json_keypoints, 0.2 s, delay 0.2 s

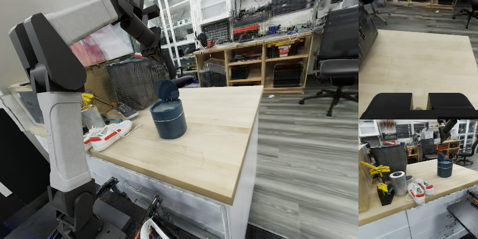R 510 38 302, 79 5 -61, 6 -100 1, 0. Camera -28 -362 380, 72 51 -47, 47 -86 -22
{"arm": {"points": [415.8, 32.6, 376.1, 509.7, 48.0, 302.3, 511.0, 28.1, 302.4]}}

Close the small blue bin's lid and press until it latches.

{"arm": {"points": [419.8, 35.5, 356.4, 506.2, 52.7, 274.3, 507.8, 32.8, 274.3]}}
